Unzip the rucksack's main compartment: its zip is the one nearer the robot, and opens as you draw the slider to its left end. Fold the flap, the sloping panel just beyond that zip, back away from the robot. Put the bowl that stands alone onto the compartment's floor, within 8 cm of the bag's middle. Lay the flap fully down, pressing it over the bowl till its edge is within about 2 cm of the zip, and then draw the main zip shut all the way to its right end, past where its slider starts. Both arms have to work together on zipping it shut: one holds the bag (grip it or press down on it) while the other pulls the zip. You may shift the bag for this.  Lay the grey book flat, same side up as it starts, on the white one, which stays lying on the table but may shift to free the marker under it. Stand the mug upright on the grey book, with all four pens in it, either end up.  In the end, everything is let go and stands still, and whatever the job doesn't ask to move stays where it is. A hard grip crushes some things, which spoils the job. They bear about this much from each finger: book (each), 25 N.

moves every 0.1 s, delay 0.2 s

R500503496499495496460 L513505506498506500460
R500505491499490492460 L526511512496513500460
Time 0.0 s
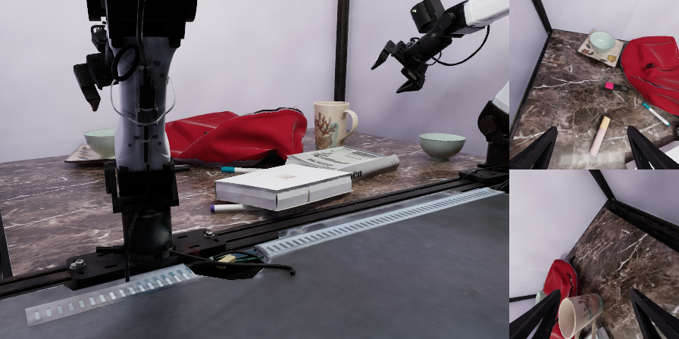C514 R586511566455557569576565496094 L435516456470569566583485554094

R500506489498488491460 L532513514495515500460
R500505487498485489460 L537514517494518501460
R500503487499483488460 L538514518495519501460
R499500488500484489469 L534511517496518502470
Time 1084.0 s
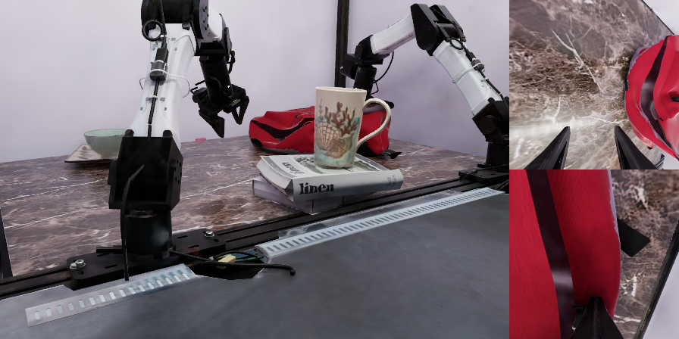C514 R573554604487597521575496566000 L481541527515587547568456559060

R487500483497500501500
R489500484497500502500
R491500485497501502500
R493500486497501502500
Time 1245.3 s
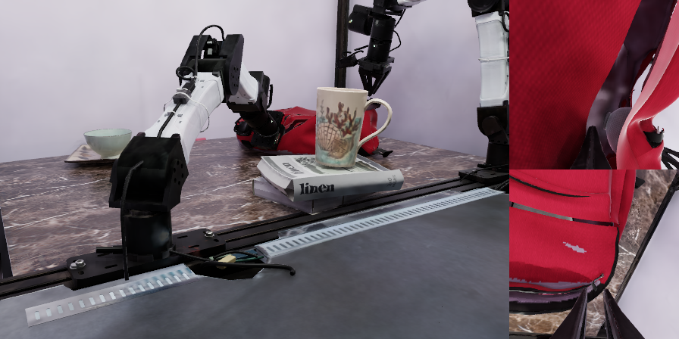C514 R577522566495595530564480574024 L515555557541556572531417547000

R501493504515529506500 L486512497495497502500
R502493504515529506500 L486511497495497502500
R503493504516529505500 L486513496495497502500
R503493503516529505500 L486513496495497502500
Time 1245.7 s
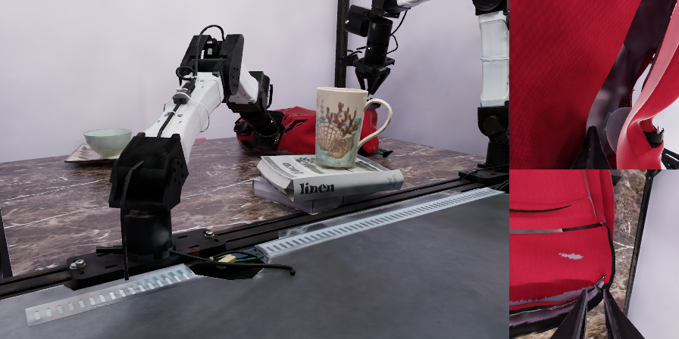C514 R575522566500592539581478554024 L515555557541556572531417547000

R504492503516529505500 L486512497495497502500
R505493503516530505500 L486510498495497502500
R505493503516530505500 L486510497495497502500
R506495502515530505500 L486513496495497502500
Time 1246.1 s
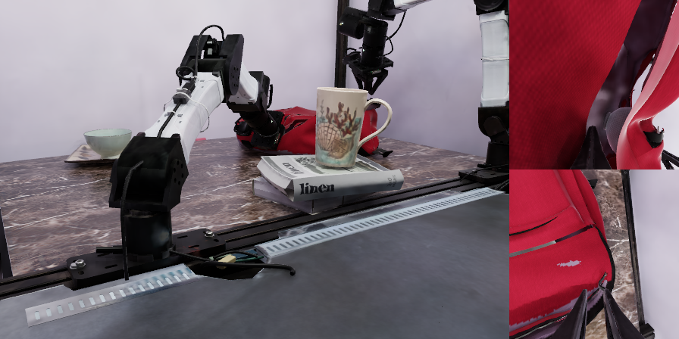C514 R574522565507588547594478527024 L515555557541556572531417547000

R506498502515530504500 L486513497495497502500
R507500502514530503500 L486512497495497502500
R507501501513529501500 L486511497495497502500
R507498501513529501500 L486512497495497502500
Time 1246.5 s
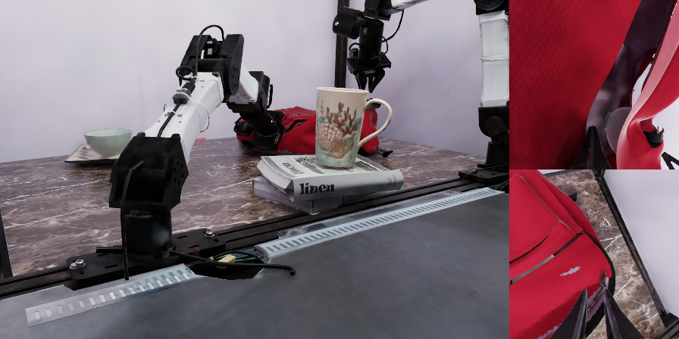C514 R573521565513584552598483503024 L515555557541556572531417547000

R506494502514529502500 L486513497495497502500
R507493501515529502500 L486513496495497502500
R508494500515529501500 L486513497495497502500
R509494499514528501500 L486512497495497502500
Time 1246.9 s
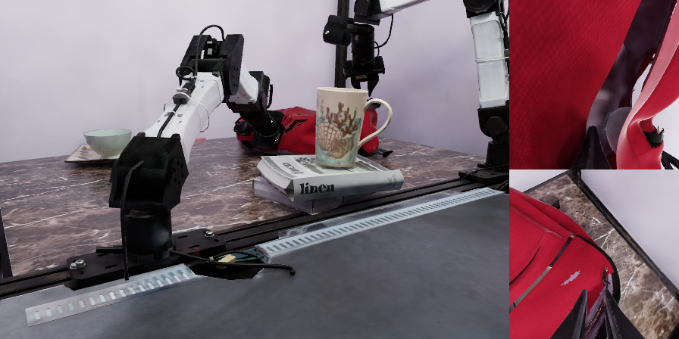C514 R572522565523581553596488476024 L515555557541556572531417547000

R509494499514528500500 L486511497495497502500
R510493498514528500500 L486512497495497502500
R510493498514528499500 L486513497495497502500
R511494496514527499500 L486513497495497502500
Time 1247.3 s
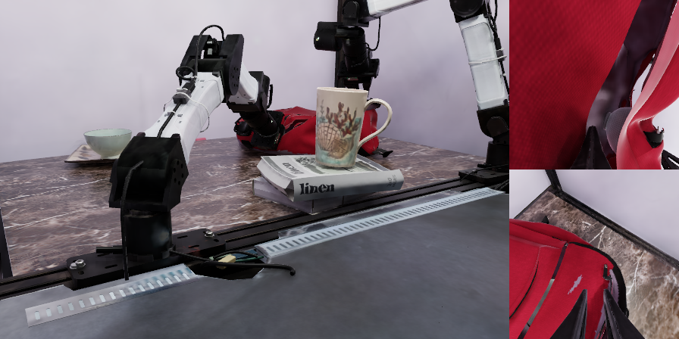C514 R571523565533578552587496451024 L515555557541556572531417547000

R511493496514527499500 L486513497495497502500
R512493496514527499500 L486513496495497502500
R511491497511519497500 L486513496495497502500
R512492497508511495500 L486512497495497502500
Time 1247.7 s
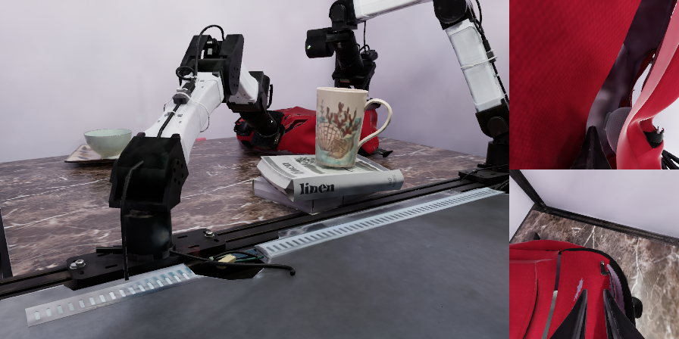C514 R570523565543576548570505429024 L515555557541556572531417547000

R513491497506504493500 L486510498495497502500
R511491499505501493500 L486510498495497502500
R509491500505499493500 L486512497495497502500
R508492500504499493500 L486513496495497502500
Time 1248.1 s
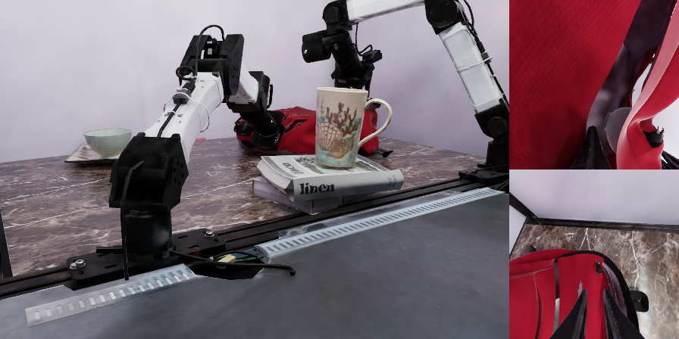C514 R571523564547576546562509422024 L515555557541556572531417547000

R507493500504498493500 L486513496495497502500
R506494500502499495500 L486512497495497502500
R504497501502499496500 L486510498495497502500
R503499501 L486510497495497502500
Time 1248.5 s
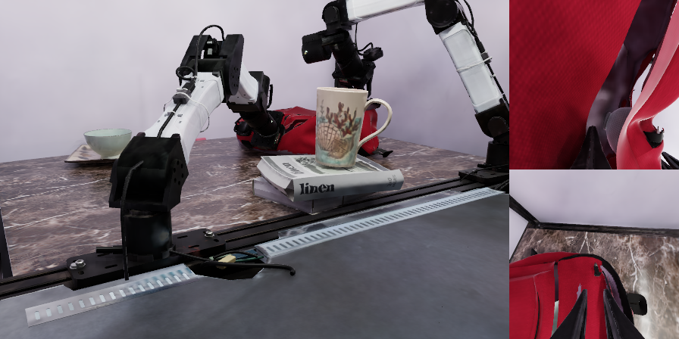C514 R572522564550572549563508423024 L515555557541556572531417547000

L486513496495497502500
L486513497495497502500
R500502499 L486512497495497502500
R500502499 L486511497495497502500
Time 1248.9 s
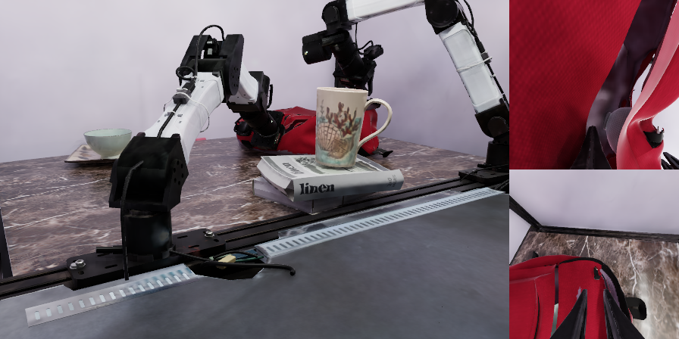C514 R573521565551570550563508423024 L515555557541556572531417547000

R500502499 L486513496495497502500
R500502499 L486513496495497502500
L486512497495497502500
L486510498495497502500
L486510498495497502500
L486513496495497502500
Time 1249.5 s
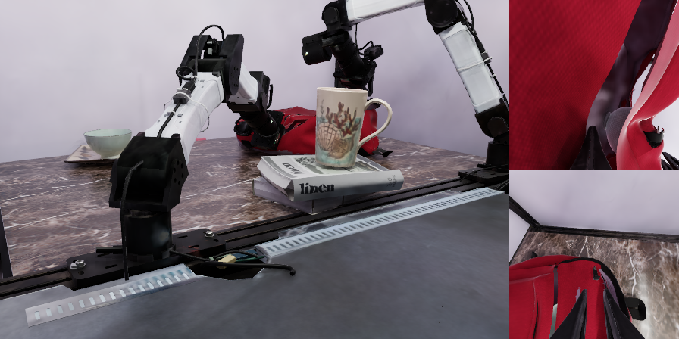C514 R573521564552570550564508423024 L515555557541556572531417547000

R503507502502501503493 L486513496495497502500
R506512504505502506493 L486513497495497502500
R505511505506503506495 L486510498495497502500
R502503510509503510500 L486510498495497502500
R500498513509503511500 L486513496495497502500
R502500513508503510500 L486513497495497502500
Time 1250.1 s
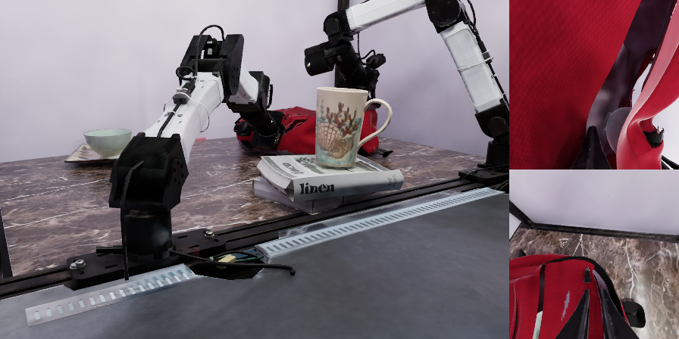C514 R576527563553569549563507423017 L515555557541556572531417547000

R502501513506503508500 L486513497495497502500
R503503513505503507500 L486511497495497502500
R502503511503502506500 L486513496495497502500
R502504510502502505500 L486512497495497502500
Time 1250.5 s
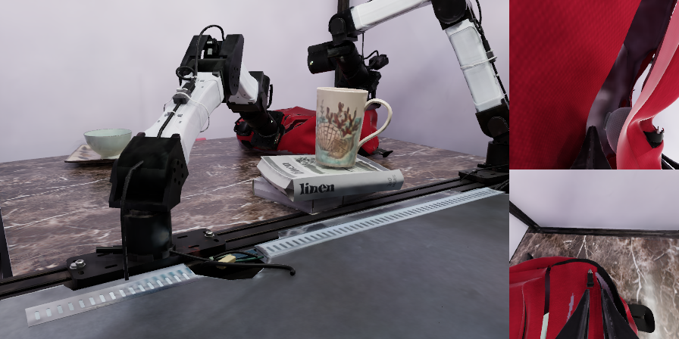C514 R577527565550568553562514423017 L515555557541556572531417547000

R503506511501502505500 L486512497495497502500
R503506511501502504500 L486511497495497502500
R503506509500501504500 L486512497495497502500
R501505507500501504500 L486513497495497502500
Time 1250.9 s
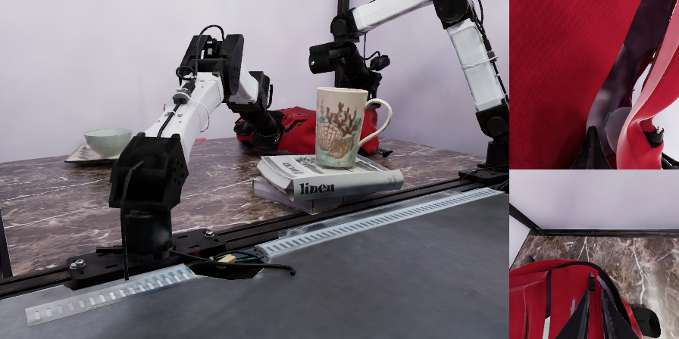C514 R577528566550568554561516423017 L515555557541556572531417547000

R500504505499501503500 L486513497495497502500
R499504505499501503500 L486513497495497502500
R499504505499501503500 L486513496495497502500
R499504505499501503500 L486512496495497502500
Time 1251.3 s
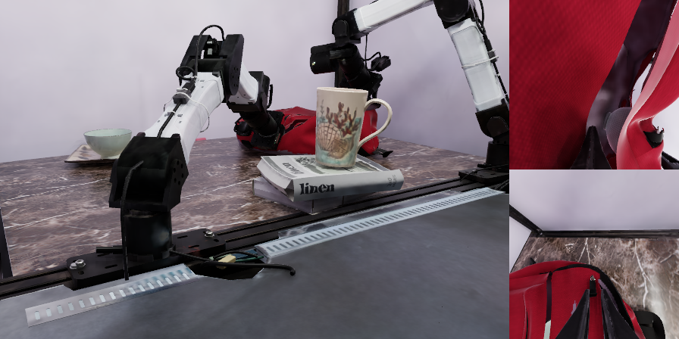C514 R578528567550568554561517423017 L515555557541556572531417547000

R499504503499501503500 L486512497495497502500
R499503501 L486510498495497502500
R497502498 L486511497495497502500
R498502497 L486512497495497502500
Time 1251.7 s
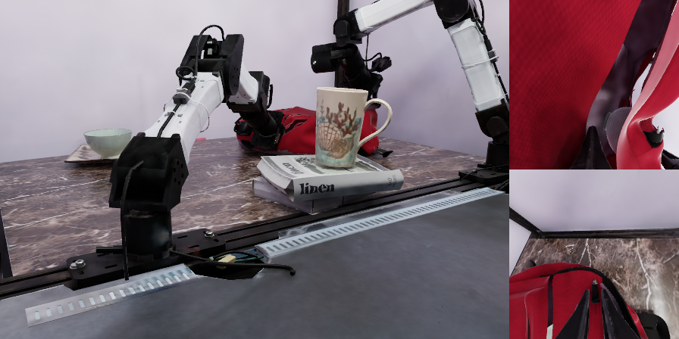C514 R578528569549569554560518422017 L515555557541556572531417547000

R499501497 L486513497495497502500
R499501498 L486512497495497502500
R500501498 L486513497495497502500
R500501498 L486513497495497502500
R500501498 L486512497495497502500
L486513496495497502500
L486513496495497502500
R499501499500500500493 L486513497495497502500
R500501499500500500493 L486510498495497502500
R499500500500500500491 L486510498495497502500
R499500500500500501492 L486513497495497502500
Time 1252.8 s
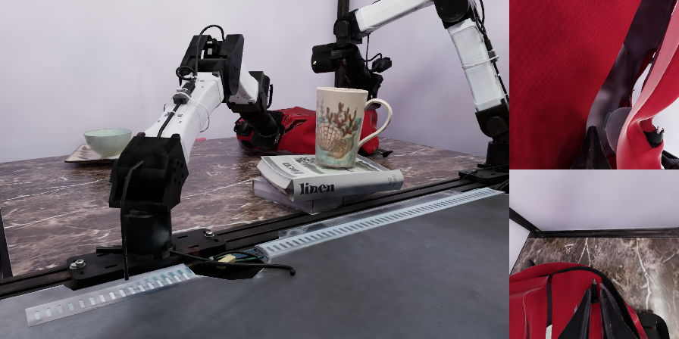C514 R578529568549569553560517422011 L515555557541556572531417547000

R499500500500500501493 L486513496495497502500
R499501499500500500494 L486512497495497502500
R499501499500500500495 L486512497495497502500
R500501499500500500495 L486511497495497502500
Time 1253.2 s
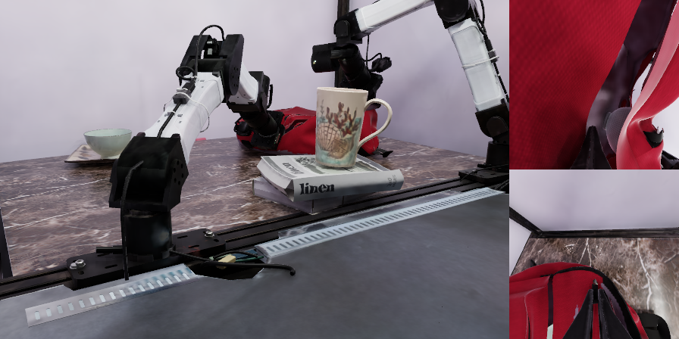C514 R578529569549569554560519422009 L515555557541556572531417547000

L486513496495497502500
L486513496495497502500
L486512497495497502500
L486510498495497502500
L486510498495497502500
L486512496495497502500
L486512496495497502500
L486513497495497502500
L486510498495497502500
L486510497495497502500
L486513496495497502500
L486512497495497502500
L486512497495497502500
L486511497495497502500
L486513496495497502500
R501500499496495503492 L486513496495497502500
R502499499494490507492 L486512497495497502500
R503498499491485510492 L486510498495497502500
R503498500488483512492 L486510497495497502500
R502498503487481512492 L486512497495497502500
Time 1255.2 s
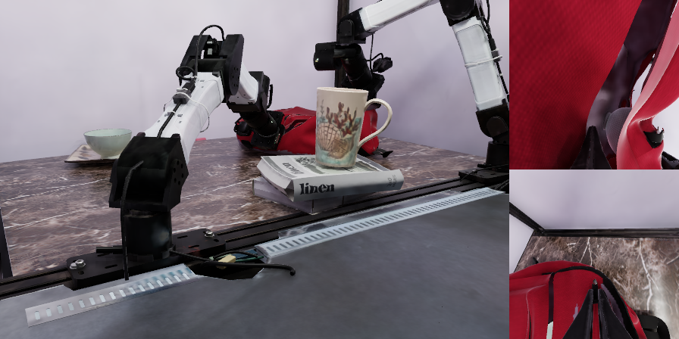C514 R579528567539573556566520427009 L515555557541556572531417547000

R502498506488480511492 L486512497495497502500
R502498506489480511492 L486512497495497502500
R502498506490480511492 L486512497495497502500
R503498506490480511492 L486512497495497502500
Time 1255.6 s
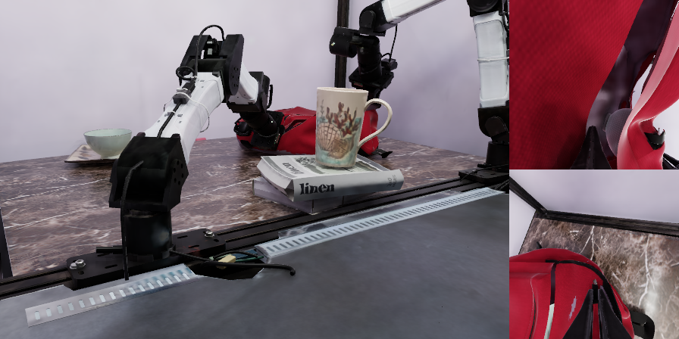C514 R580528567520583552574521437009 L515555557541556572531417547000

R503498506490479510492 L486512497495497502500
R504499506490479510492 L486512497495497502500
R504499506491479510492 L486512497495497502500
R504499505491479510492 L486512497495497502500
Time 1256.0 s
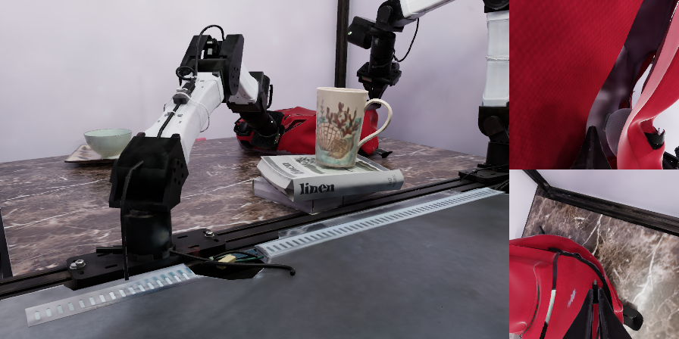C514 R581528568503589545581524447009 L515555557541556572531417547000

R504498504492479510492 L486512497495497502500
R504498504492478510492 L486512497495497502500
R504498503492478511492 L486512497495497502500
R504498503492478511492 L486512497495497502500
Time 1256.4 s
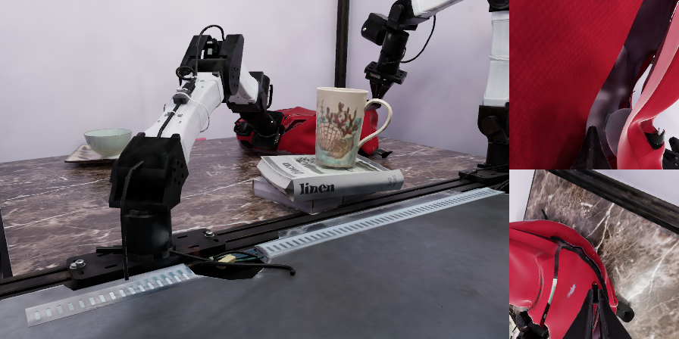C514 R582528569485592536586530458009 L515555557541556572531417547000

R503498503492478511492 L486512497495497502500
R503498504492478510492 L486512497495497502500
R503498505491478510492 L487512497495497502500
R503498504491478510492 L486512497495497502500
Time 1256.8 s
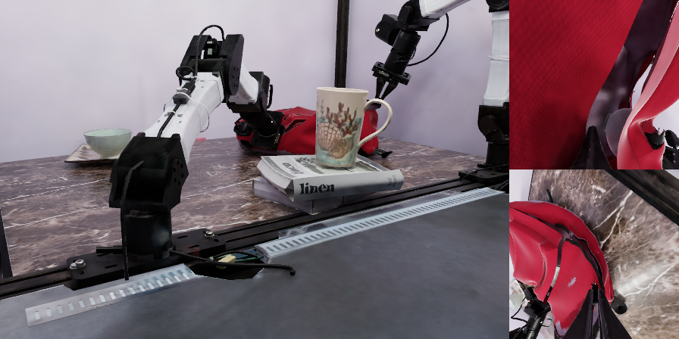C514 R583528570466591522588539473009 L515555557541556572531417547000

R503498504491478510492 L486512497495497502500
R503498502495484507492 L486512497495497502500
R502497501497489504492 L486512497495497502500
R503496500500493501492 L486512497495497502500
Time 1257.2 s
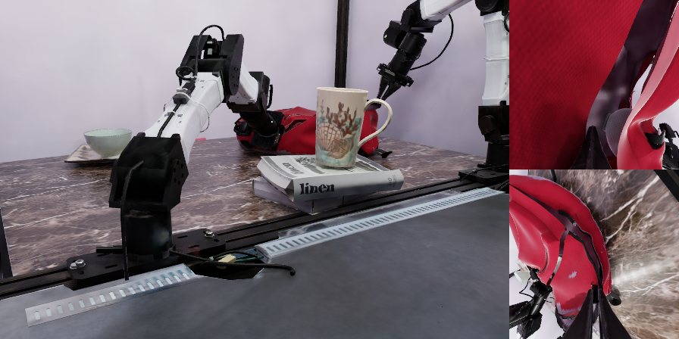C514 R583528571455589508587546482009 L515555557541556572531417547000

R502496501501495500492 L486512497495497502500
R502496501501496500492 L486512497495497502500
R502496501501496499492 L486512497495497502500
R502496502501496499492 L486512497495497502500
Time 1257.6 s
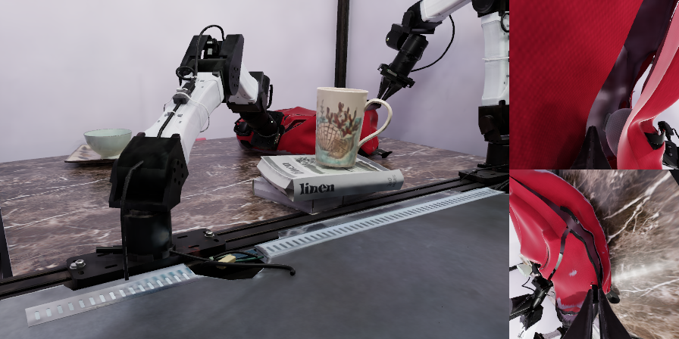C514 R583528571453588507587548484009 L515555557541556572531417547000

R502497502502497499492 L486512497495497502500
R502498503502498499492 L486512497495497502500
R503498504503499499492 L486512497495497502500
R503498504503499499492 L486512497495497502500
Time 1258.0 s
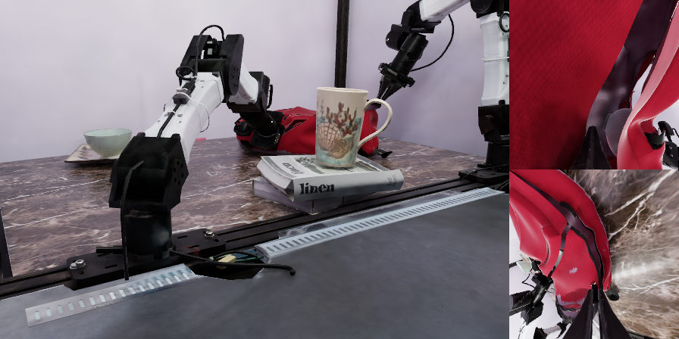C514 R583528570452588504587548485009 L515555557541556572531417547000

R503499505503500499492 L486512497495497502500
R503499505503500498492 L486512497495497502500
R503501507501496501492 L486512497495497502500
R505502509498492503492 L486512497495497502500
